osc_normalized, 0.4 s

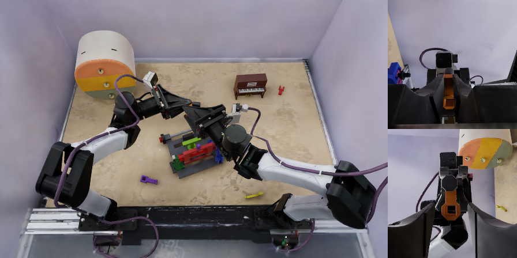R 274 22 291, 85 52 0, 4 -5 -100, 47. L 312 28 291, 38 -92 9, -3 9 100, 13. Camera -162 13 966, 49 -1 -87, -1 -100 0

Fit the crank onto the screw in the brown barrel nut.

[0.001, 0.005, -0.002, 0.000, 0.002, -0.007, 1.00, 0.000, 0.000, 0.000, 0.000, 0.000, 0.000, 1.00]
